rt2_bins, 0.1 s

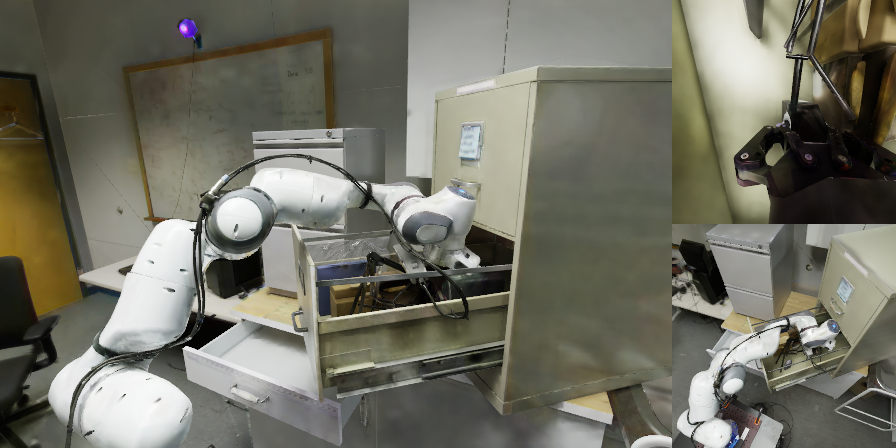R 636 -273 204, 13 26 -96, 73 63 27, 42. Camera -192 -533 662, 82 52 -25, 53 -85 -3

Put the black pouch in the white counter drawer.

0 128 128 128 128 128 128 250
